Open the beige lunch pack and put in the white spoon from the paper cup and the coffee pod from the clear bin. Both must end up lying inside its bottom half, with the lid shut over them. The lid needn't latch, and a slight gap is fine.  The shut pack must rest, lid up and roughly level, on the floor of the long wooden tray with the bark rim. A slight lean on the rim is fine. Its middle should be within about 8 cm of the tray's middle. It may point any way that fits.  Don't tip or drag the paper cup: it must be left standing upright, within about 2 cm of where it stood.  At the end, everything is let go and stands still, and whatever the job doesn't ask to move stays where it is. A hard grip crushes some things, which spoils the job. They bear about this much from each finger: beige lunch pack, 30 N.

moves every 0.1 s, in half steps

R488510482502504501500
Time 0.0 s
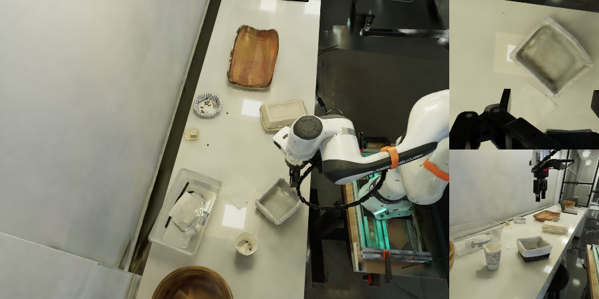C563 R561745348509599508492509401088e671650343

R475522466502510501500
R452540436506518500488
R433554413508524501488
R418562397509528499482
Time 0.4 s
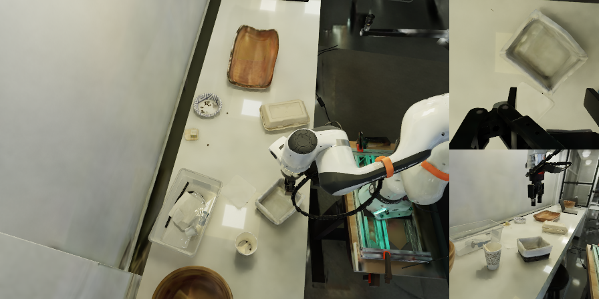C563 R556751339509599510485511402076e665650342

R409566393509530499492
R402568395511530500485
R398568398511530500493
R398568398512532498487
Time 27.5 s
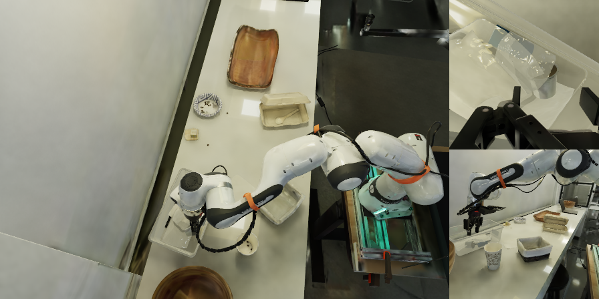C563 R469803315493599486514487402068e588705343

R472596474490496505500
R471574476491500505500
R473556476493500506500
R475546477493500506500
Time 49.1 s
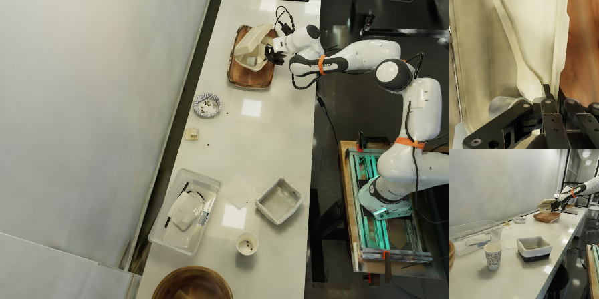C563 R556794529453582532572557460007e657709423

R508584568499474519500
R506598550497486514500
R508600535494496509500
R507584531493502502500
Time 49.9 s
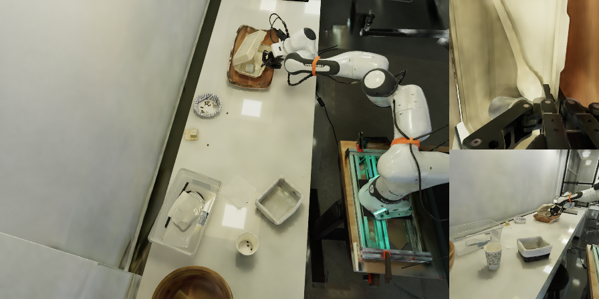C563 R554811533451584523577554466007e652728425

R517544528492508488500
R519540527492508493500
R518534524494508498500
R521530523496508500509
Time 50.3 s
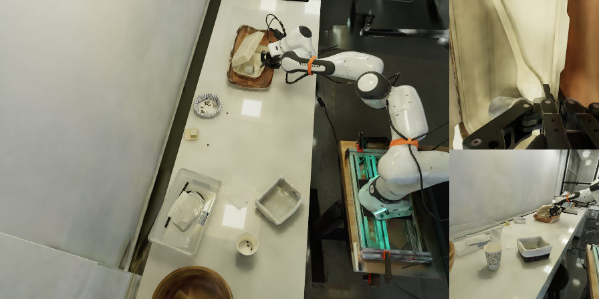C563 R554812533455587521580550465008e648730425

R524530522497508501509
R524528522497508501507
R522528520497508501500
R519524518497506501500
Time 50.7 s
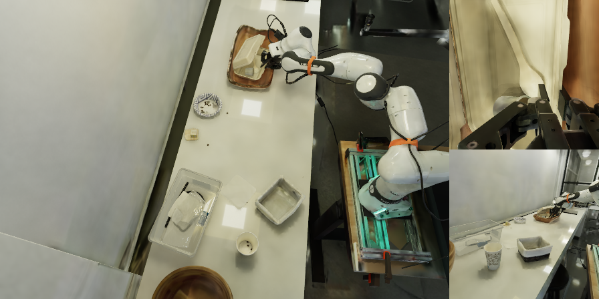C563 R555815535455587521579549463016e647731425

R512514513
R507504509
R502500505
hold
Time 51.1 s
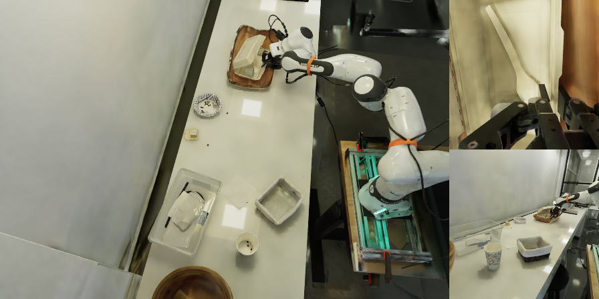C563 R556816536455587521578550462016e646733424

hold
hold
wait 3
R511480494
R521460489
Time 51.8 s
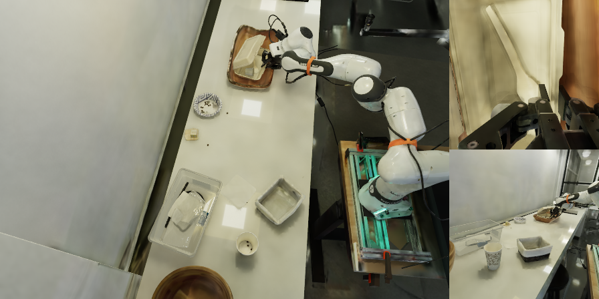C563 R557816537455587522578550462016e647733424

R532434485501500503500
R539410479
R523384479506510511495
R504368478509518521495
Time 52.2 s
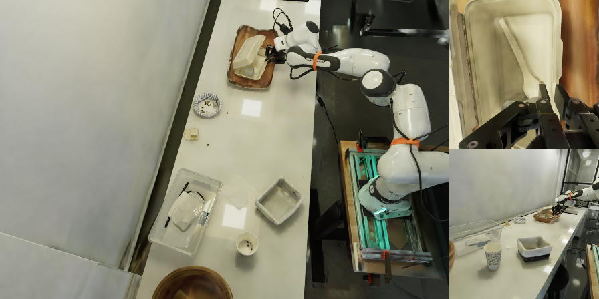C563 R560805539453585526576553463013e652725425

R481354477514526529490
R466350476517530534494
R447358481517528534490
R433372491514526531495
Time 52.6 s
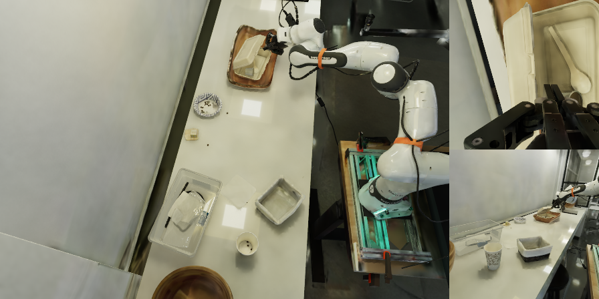C563 R553783541444572540560569460002e656715424

R412416504509520521495
R391452519505514510500
R415508520502510505500
R443552518500508504500
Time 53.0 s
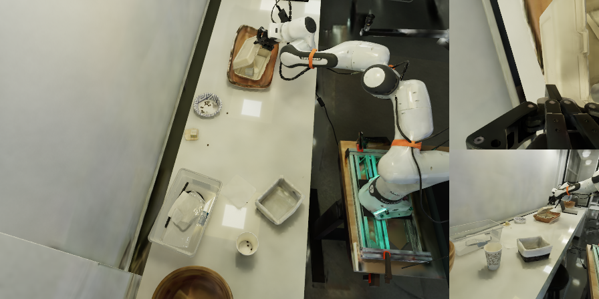C563 R541776541442568545555573459000e648714423

R505582504500506504500
R554594493500506504500
R573586488502506505500
R572578477
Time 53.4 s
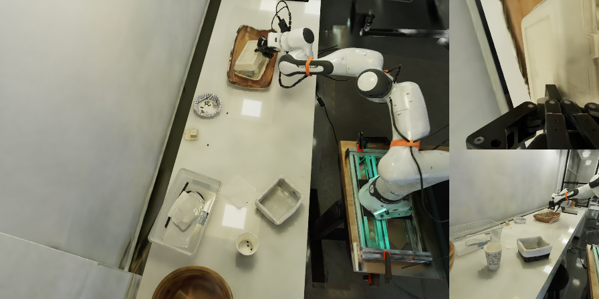C563 R545792542443568546553573458000e647722424

R550556470
R528538468
R512524470
R507518472
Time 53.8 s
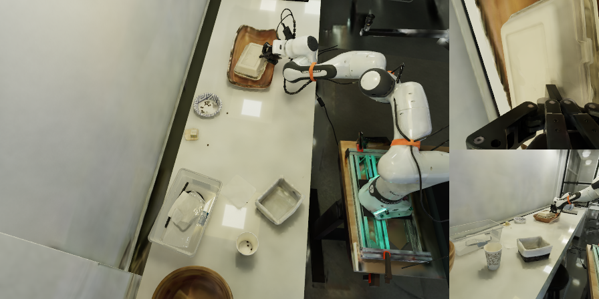C563 R551800540444568547553573457000e651723425

R502510477
R503502482
R501496486
R500492485
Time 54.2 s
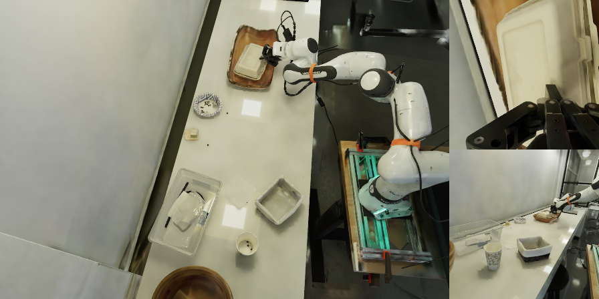C563 R551801540444568546553573457000e651723425

R500492485
R500492485
R501494487
R500492489
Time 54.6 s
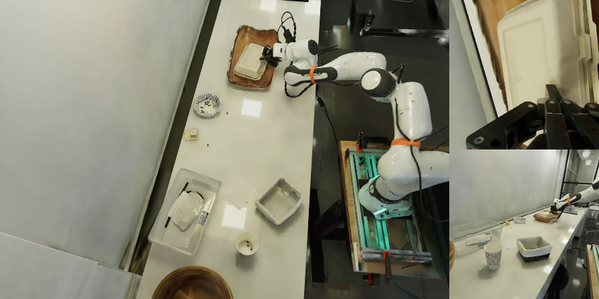C563 R551802539443567547553574459000e652723425

R499490491
R498490495
R499492497
R501494498
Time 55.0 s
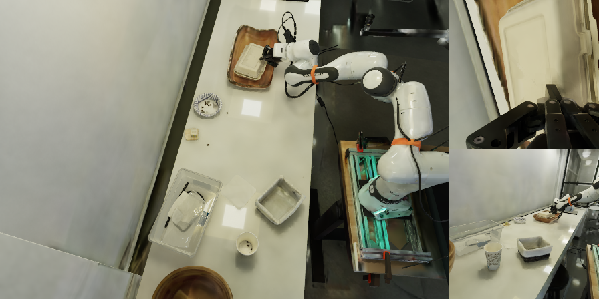C563 R551800538442566547552575458000e653722425

hold
hold
hold
R502504501
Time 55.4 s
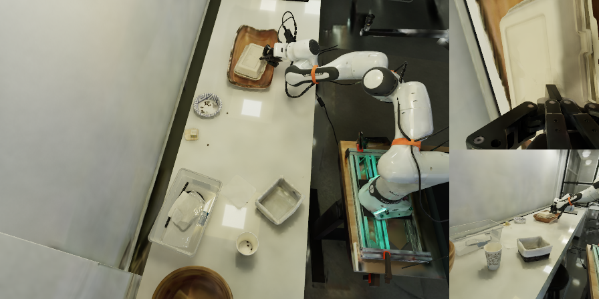C563 R551800537442567547552574458000e653721425

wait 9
R501476503
R502454501
R518418488500500500519
R530390473498500499519
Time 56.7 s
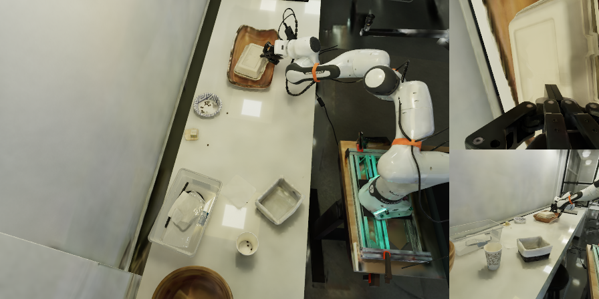C563 R551796538442566548552575459002e654719425

R545376456496500500537
R555372442496498499527
R552392439494498498528
R546416438494498498519
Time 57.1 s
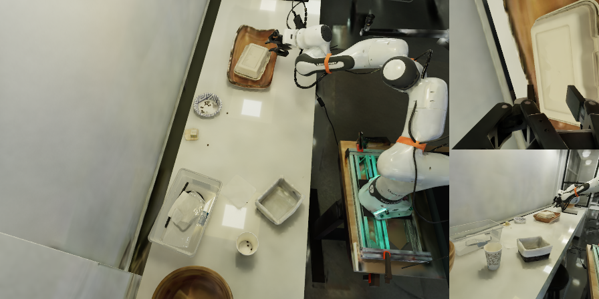C563 R559776535442566548551575459045e662703421

R528450451494498498509
R513476462
R499490474
R494494483
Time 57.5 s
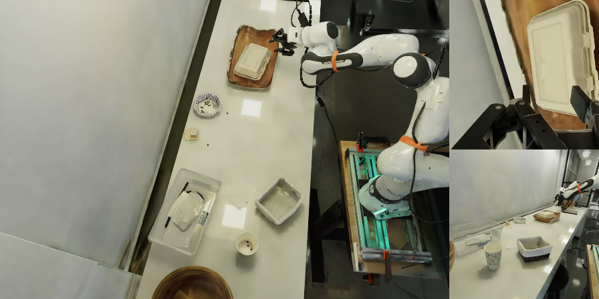C563 R562772531443568547553574458050e666696419

R492492488
R492488493
R495486496
R496488499
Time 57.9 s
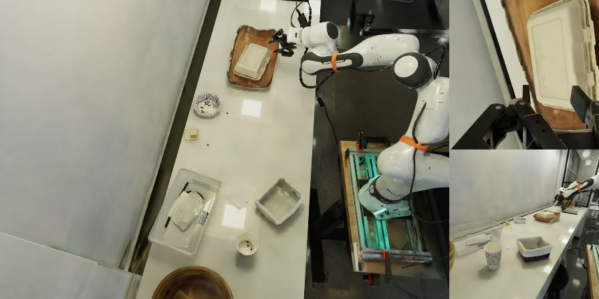C563 R561772530443567546552574457050e667695418

R498492499
hold
hold
hold
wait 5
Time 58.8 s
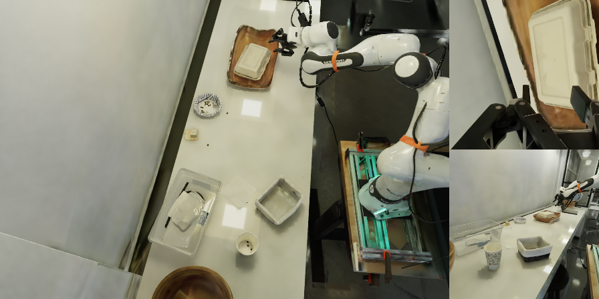C563 R561771529442567546552574457050e667695418

hold
hold
hold
hold
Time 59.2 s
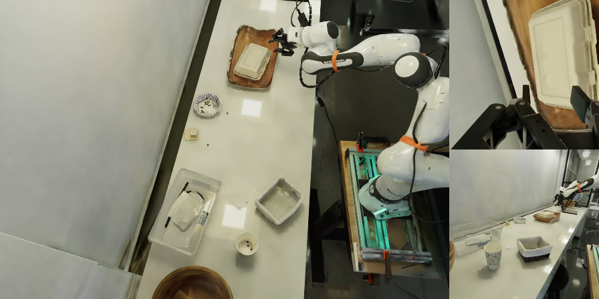C563 R561771529442567546552574458050e667695418

hold
hold
hold
hold
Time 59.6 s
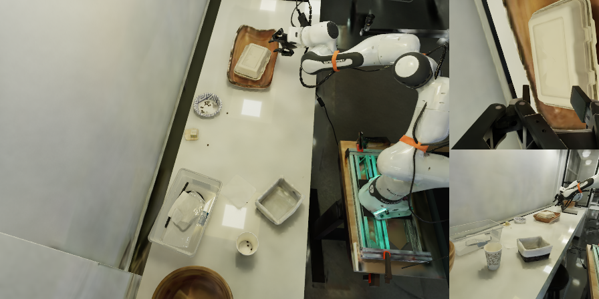C563 R561771529442567546552574458050e667695418

done
